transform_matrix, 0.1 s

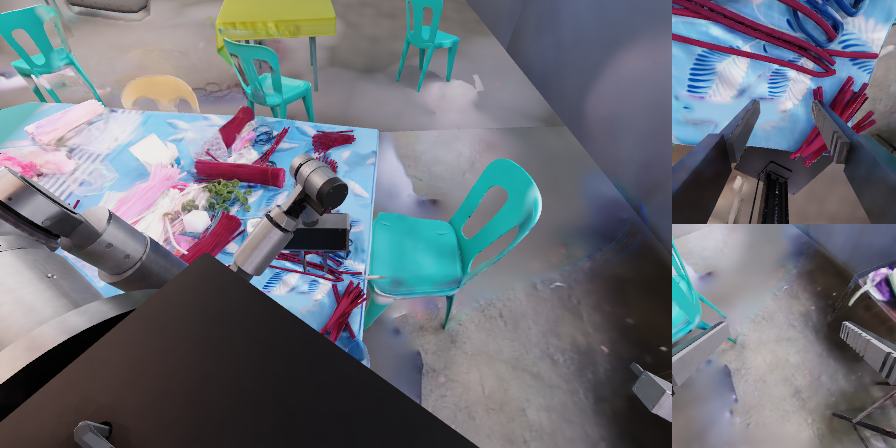R 651 -393 69, 73 0 -68, 0 -100 0, 92. L 449 327 98, 0 -1 -100, 56 -83 1, 43. Base. Head 36 50. Camera 134 35 760, 52 38 -76, 58 -81 -1
right matrix: 0.681 0.005 0.732 0.651 0.004 -1.000 0.003 -0.393 0.732 0.001 -0.681 0.069; gripper: 0.092
left matrix: 0.826 0.564 0.002 0.449 0.564 -0.826 -0.008 0.327 -0.002 0.008 -1.000 0.098; gripper: 0.043
base: 0.000 0.000 0.000
head: 0.620 0.868

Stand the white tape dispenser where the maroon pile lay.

right matrix: 0.680 0.005 0.733 0.651 0.004 -1.000 0.003 -0.393 0.733 0.001 -0.680 0.069
left matrix: 0.674 0.739 0.001 0.455 0.739 -0.674 -0.002 0.358 -0.001 0.002 -1.000 0.100; gripper: 0.044
head: 0.618 0.867
